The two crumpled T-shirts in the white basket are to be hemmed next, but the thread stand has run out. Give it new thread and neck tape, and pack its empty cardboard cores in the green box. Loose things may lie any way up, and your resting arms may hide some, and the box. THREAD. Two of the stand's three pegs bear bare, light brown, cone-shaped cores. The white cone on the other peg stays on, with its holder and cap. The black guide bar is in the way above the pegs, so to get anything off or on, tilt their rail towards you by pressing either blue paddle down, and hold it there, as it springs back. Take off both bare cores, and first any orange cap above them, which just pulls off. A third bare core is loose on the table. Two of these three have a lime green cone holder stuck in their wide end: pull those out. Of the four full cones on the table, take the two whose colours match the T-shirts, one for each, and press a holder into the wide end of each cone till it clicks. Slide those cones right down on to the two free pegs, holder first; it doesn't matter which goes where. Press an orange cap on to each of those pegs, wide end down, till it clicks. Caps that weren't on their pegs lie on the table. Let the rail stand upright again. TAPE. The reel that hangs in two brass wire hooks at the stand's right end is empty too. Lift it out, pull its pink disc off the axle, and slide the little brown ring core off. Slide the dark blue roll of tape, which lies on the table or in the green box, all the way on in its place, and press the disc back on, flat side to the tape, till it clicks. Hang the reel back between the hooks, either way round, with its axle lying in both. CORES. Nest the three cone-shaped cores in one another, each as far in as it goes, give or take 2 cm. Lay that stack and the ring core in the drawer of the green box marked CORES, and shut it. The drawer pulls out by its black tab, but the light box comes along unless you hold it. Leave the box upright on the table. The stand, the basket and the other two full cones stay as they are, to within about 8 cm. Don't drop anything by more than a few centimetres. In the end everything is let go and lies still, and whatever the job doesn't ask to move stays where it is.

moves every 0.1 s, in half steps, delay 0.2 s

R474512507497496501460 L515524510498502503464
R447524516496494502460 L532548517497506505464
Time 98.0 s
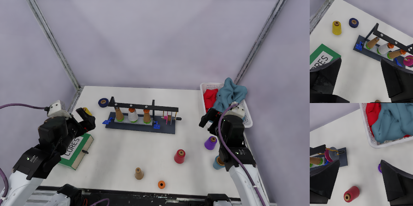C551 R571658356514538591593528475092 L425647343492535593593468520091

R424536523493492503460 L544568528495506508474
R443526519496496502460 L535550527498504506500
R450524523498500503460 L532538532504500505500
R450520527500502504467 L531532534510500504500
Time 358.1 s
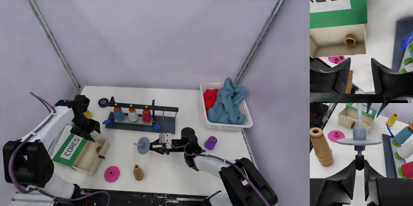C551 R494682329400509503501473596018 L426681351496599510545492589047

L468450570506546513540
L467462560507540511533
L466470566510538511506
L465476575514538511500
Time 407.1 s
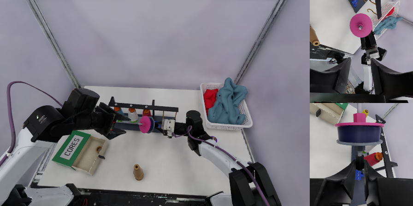C551 R503670353405517525512445583017 L476630328548572550538432562047

R588546515503520462490
R573530508504514467490
R574512502508504465490
R572496498513494461490
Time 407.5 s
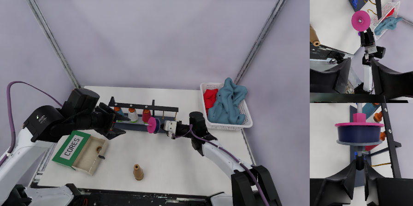C551 R515679356412531536514444582017 L476630328547573550538432562047

R579488505518496457490
R584488513520502453490
R568506519516512456490
R556522531514522459490
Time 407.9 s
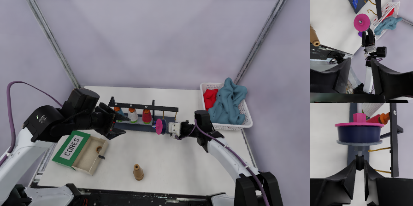C551 R525680357420545539503437577017 L476630328547573550538432562047

R548528547512534465490
R543530560514542471490
R532536570512540477490
R528540572510536485490
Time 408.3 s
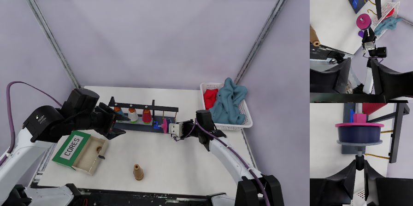C551 R533684363435556552499432573017 L476630328547572550538432562047

R526528564508530491490
R522512559509520496490
R514496553509512501490
R506490551510508504490
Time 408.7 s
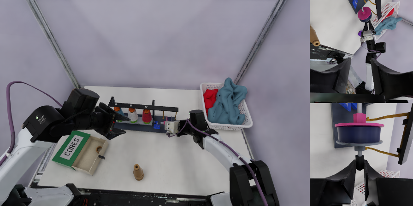C551 R537692370449562560502431573017 L476630328547572550538432562047

R506484551510506506490
R505474548512504507490
R506468546512504507490
R505468545512504507490
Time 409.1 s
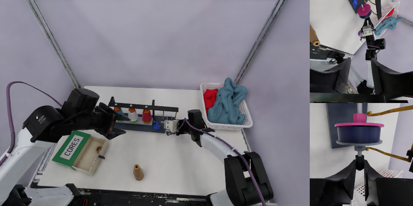C551 R538696373451563560502432573017 L476630328547572550538432562047

R505472545510502506490
R506476544510502506490
R506476539510502506490
R505472534510502506490
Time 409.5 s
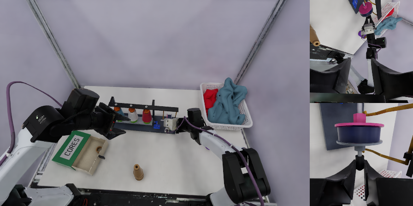C551 R538696377451563561503432573017 L476630328547572550538432562047

R504468528510500506490
R502466527510500506490
R502468527510500506490
R503470525510500506490
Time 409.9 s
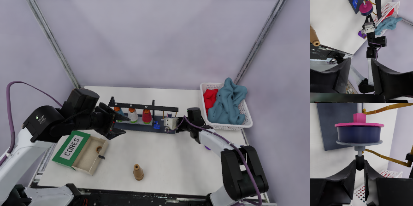C551 R538697377451562561503432573017 L476630328547572550538432562047

R502472523508500505490
R499480516507500504490
R496492507
R496502500
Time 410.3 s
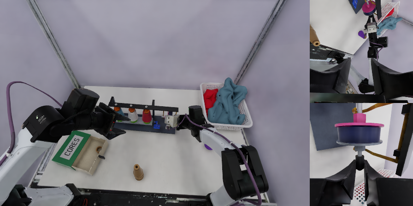C551 R539693381451559564505428570017 L476630328547572550538432562047

R498506496
R499506494
R500504496
R500504496
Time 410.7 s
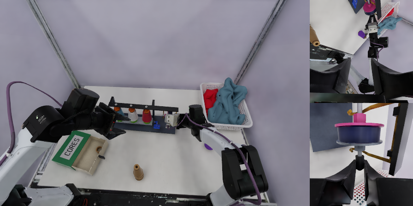C551 R538692381450558564506428569017 L476630328547572550538432562047

R500504496
R500504496
R500504496
R500504496
R500504496
R502504497
R502504497
R502504497
R500504496
R502504497
R502504497
R502504497
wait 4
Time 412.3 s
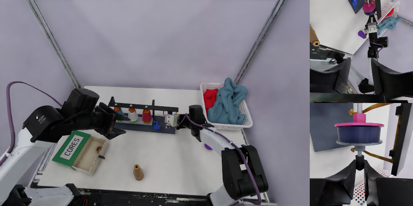C551 R538693381450558564506429570017 L476630328547572550538432562047

hold
R501504503498500499490
R501510503
R501514506496500500490
R500520507
R499524509494500498490
R497524508494500498490
R498520511
R497520512496500500490
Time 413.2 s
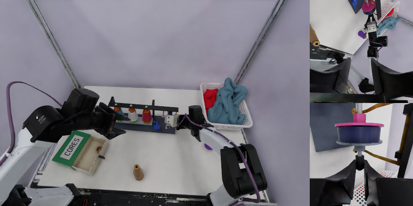C551 R538696381450560563506430571017 L476630328547572550538432562047

R499518513
R499512513
R498502515
R497498512
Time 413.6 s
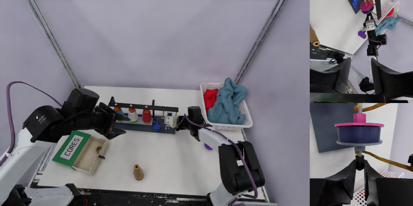C551 R538699381451562561505432573017 L476630328547572550538432562047

R497498512
R497500512
R497498512
R497498512
R499498509
R500498504
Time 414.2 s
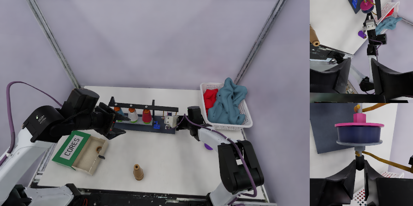C551 R538699382450561562505432573017 L476630328547572550538432562047

hold
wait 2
R500498500498500499525
R500498500498500499525
R500498500498500499523
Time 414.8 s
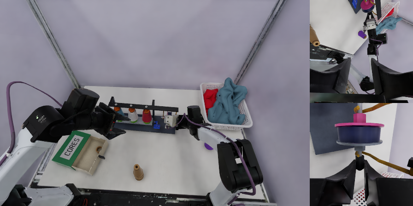C551 R538699382450561562506432573018 L476630328547572550538432562047

R500506496
hold
hold
hold
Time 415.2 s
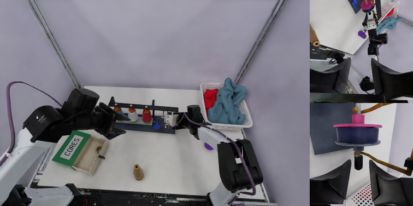C551 R538698383450562561505432573041 L476630328547572550538432562047

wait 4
R515486484 L502528489505516503500
R529470466 L502556478510532506500
R527470465 L502552478508530505500
R533456452 L506546475514538504500
R533462440 L512540477519544500500
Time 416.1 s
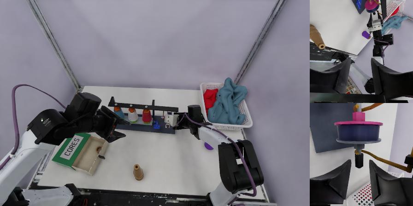C551 R541693382452560563507430572041 L475639325548575546548434558047

R526488441491494499500 L513536480514538500500
R515506450490494501500 L510546476514542500500
R503524462488494500500 L513546475517546499500
R497532467488494500500 L511538479515538498500
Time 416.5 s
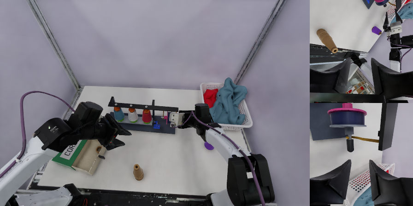C551 R545686378452559565507428569041 L475646322553574541557433547047

R498530470490494501500 L512542474517542499521
R498526473492494502500 L515542476520548498521
R498522477493496500500 L513552472523554498515
R499506487 L511554471523558498500
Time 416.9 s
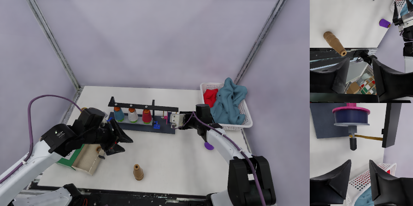C551 R545689376451561562506431572041 L475656318558573535566432532067

R499496497 L511540479528560494500
R500492500 L511528483530560490500
R500496500 L510518488532560487500
L507514488531560484500
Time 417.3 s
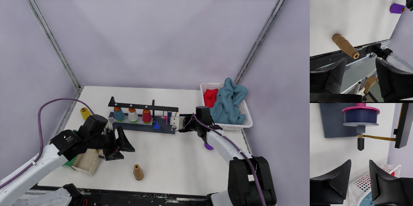C551 R545690374451562561505432574041 L474667315564572525573432509067

L506510490532560482500
L506510490532560482500
L508508491532562482500
L508508491530562483500
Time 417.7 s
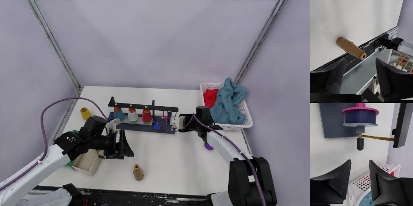C551 R545690374450562561505432573041 L474670315573566518569430482067

L507506493528562482500
L504506490529560480500
L504502490530560479500
L502498489531560477500
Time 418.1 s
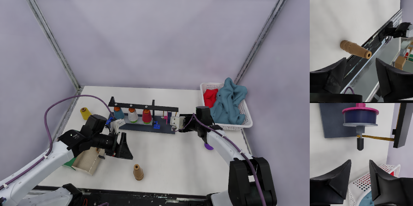C551 R545690374450562561505432573041 L473674316579560506556431453067

L502498489529560476500
L501496491527560477500
L500494488528558475500
L501490491530556474500
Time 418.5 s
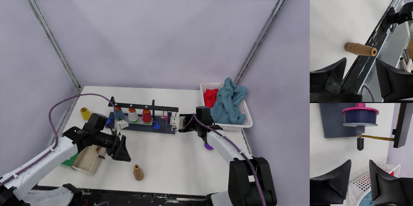C551 R545690374450562561505432573041 L472677317583556495540436434067

L500490488531556473500
L500490488531554470500
L500496488531552470500
L497502486530550467500
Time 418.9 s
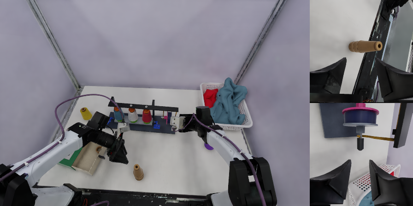C551 R545690374450562561505432573041 L471680317583552481514447417067

L498510485533546466500
L498516485532544464500
L496532481534538460500
L492550471531534458500
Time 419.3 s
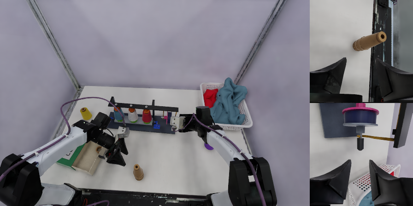C551 R545690374450562561505432573041 L471684318583549474493462408067

L491564466529524457500
L497558475528516456500
L503544483528510456500
L509518496521508463500
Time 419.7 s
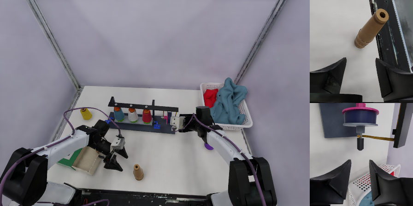C551 R545690374450562561505432573041 L467696313585542469477477406067

L512508500517506466500
L510504499512504470500
L506510490506502471500
L506508487502502475500
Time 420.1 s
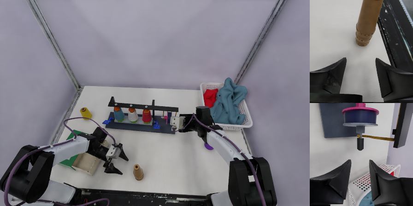C551 R545690374451562561505432573041 L467702314588537471471493405067

L506502490502502475500
L507498493500500477500
L506498490498500477500
L505498489497500479500
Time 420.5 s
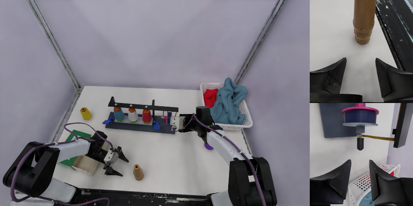C551 R545690374451562561505432573041 L467706313590534471469500405067

L505496489494500480500
L505492489493500481500
L506486490491498485500
L506482490490498486500
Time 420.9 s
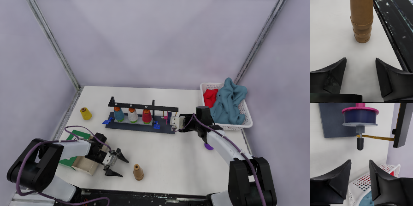C551 R545690374451562561505432573041 L466709313590532471468505405067

L506480490487498487500
L506478490487498487500
L506478490487498487500
L506480490486498489500
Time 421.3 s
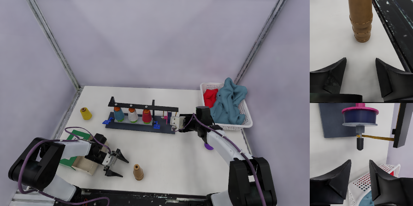C551 R545690374451562561505432573041 L467709313591531471468507406067

L505486492486498491500
L503490495492498495500
L501494498
hold
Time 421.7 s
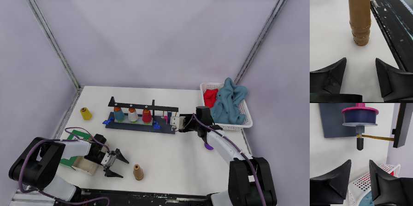C551 R545690374451562561505432573041 L467707311592525470469503405067

hold
hold
hold
L524508492500502500500
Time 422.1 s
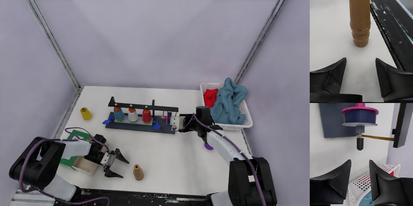C551 R545690374451562561505432573041 L467706311593524471469503405067

L547514482
L545512485
L554506496506502499500
L554502520510496499500
L554508515510496499500
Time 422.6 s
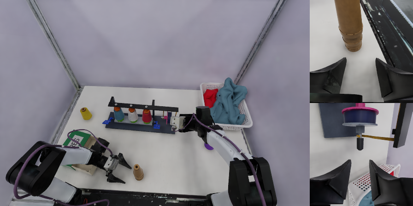C551 R545690374451562561505432573041 L473709306592523467467498406067

L540510511511496502500
L535512520510492504500
L531510522512492503500
L531514515510492504500
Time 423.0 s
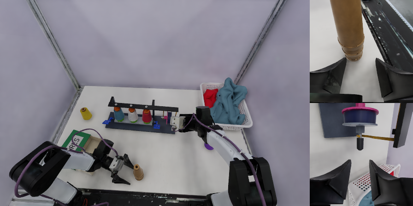C551 R545690374451562561505432573041 L478709305592521466466498406067

L527516510510494504500
L526514512510492504500
L525512513512492503500
L526512512512492503500
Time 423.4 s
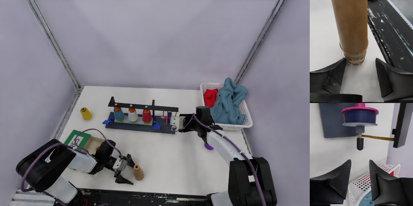C551 R545690374451562561505432573041 L481710305591522466465498406067

L520512513511492502500
L515510514510492504500
L511508516511490502500
L509506515511492502500
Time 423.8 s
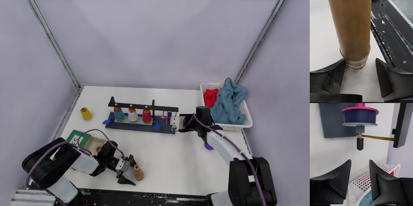C551 R545690374451562561505432573041 L484711304591522466465498406067

L508506514511492502500
L506508513511494502500
L505508510508494503500
L503506507505496503500
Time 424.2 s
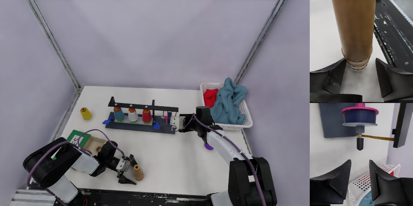C551 R545690374451562561505432573041 L484711305592523468467500406067

L501504506
hold
hold
hold
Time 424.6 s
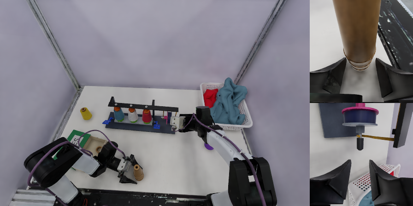C551 R545690374451562561505432573041 L485711306592525470469501405067

hold
L500498500501500498460
L500498500501500498460
L500498500501500498460
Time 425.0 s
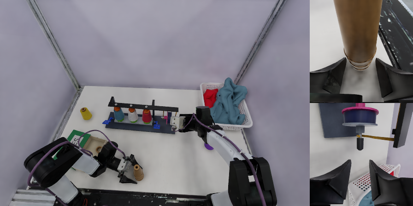C551 R545690374451562561505432573041 L485712306592525470469501405057

L500498500501500498460
L500498500501500498460
L500498500501500498460
hold
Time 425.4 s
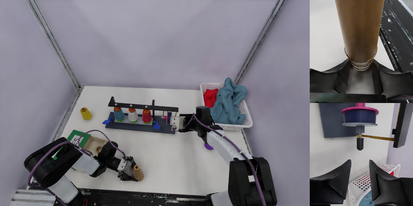C551 R545690374451562561505432573041 L485712306592525470469501405045

hold
L500464500
L497430501497498501490
L476414508492488509490
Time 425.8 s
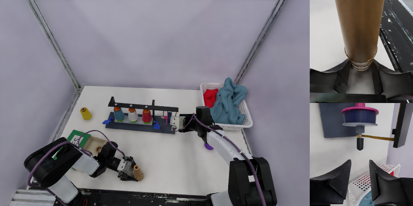C551 R545690374451562561505432573041 L485711306592525470469502405045

L458416518486476519490
L438448523473466532490
L423480520463460543490
L417496512460458545490
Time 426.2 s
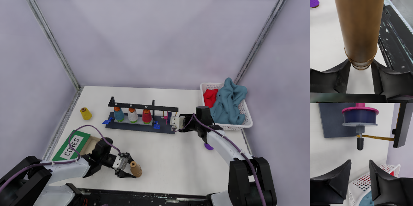C551 R545690374451562561505432573041 L481695309594525478476505403045

L415498511460458545490
L418494507463460543490
L422490508464462541490
L427490504466464543490
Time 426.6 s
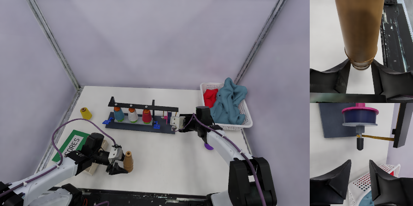C551 R545690374451562561505432573041 L468693312591542495502485401045

L429490500466464543490
L432490500466466543490
L433490498467464541490
L434490496464464541490
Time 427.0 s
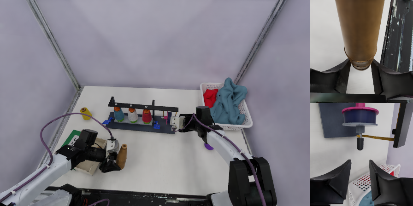C551 R545690374451562561505432573041 L460691314583556502519475405045

L435494495463462540490
L437494496463462540490
L437494496463462540490
L438492494464462541490
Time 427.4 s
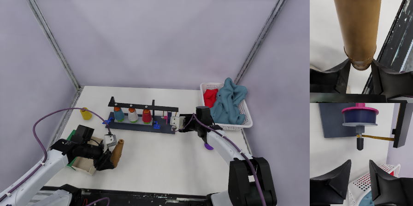C551 R545690374451562561505432573041 L451690314569572507542467415045

L437492496464460541490
L435492495466460543490
L433494493467458541490
L430494494469458542490
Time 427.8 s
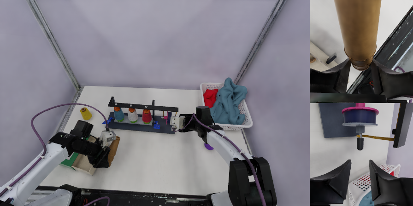C551 R545690374451562561505432573041 L444690315556582506559465427045

L429494493469458542490
L428492495471458543490
L427494496473458542490
L425494495475456543490
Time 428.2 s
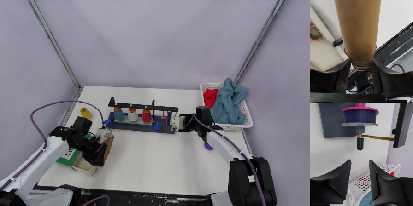C551 R545690374451562561505432573041 L436690315540592503577469444045

L423496494477456544490
L425496495479458541490
L430494494481462538490
L438492494483468534490
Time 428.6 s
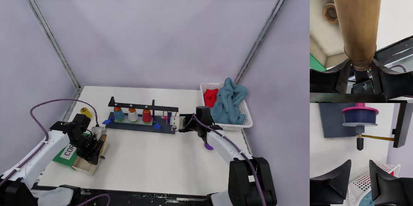C551 R545690374451562561505432573041 L427691316522597500591479463045

L457488494487478525490
L464486494489482521490
L467486493490484520490
L467486493490484520490
